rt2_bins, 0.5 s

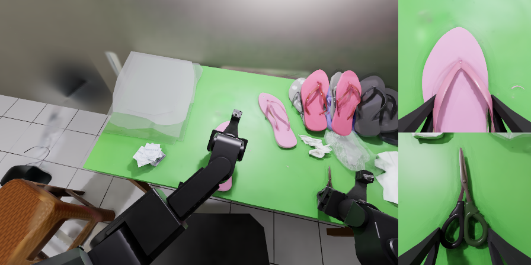R 305 -371 20, 43 -19 -88, -41 -91 0, 58. L 480 -74 32, 49 -18 -86, -33 -94 0, 64. Base. Camera 216 28 569, 49 -1 -87, 1 -100 2

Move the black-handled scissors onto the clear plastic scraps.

0 128 128 128 128 128 128 37 128 129 127 128 128 128 26 128 128 128
